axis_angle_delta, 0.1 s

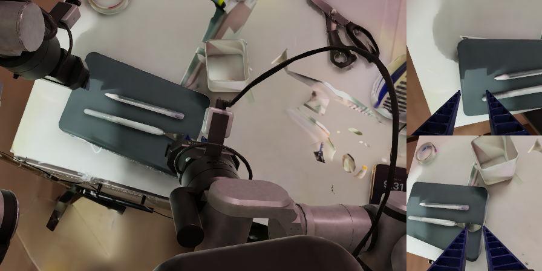R 332 -15 93, 64 5 -77, -27 -92 -28, 27. L 477 191 78, 1 -20 -98, -48 -86 17, 43. Camera 163 -2 1009, 18 -3 -98, -16 -99 0

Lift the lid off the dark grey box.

right position: 0.2 0.0 -0.5; rotation: 0.80 -0.51 0.32 0.1; gripper: 2.6
left position: 0.0 0.1 -0.5; rotation: -0.85 -0.12 0.52 0.1; gripper: 4.2
